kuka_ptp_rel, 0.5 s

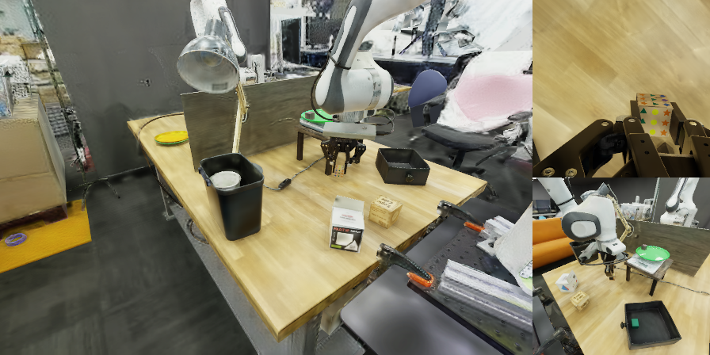R joints 15 29 -18 -135 26 162 26, 495 -66 78, 1 -1 -100, 80 60 0, 30. Camera 28 568 479, 70 -51 -50, -59 -80 -2

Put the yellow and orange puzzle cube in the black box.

PTP_REL {A1 -5.29, A2 -2.76, A3 -2.33, A4 -0.71, A5 -2.34, A6 -2.15, A7 -7.99}
GRIP(0.5)
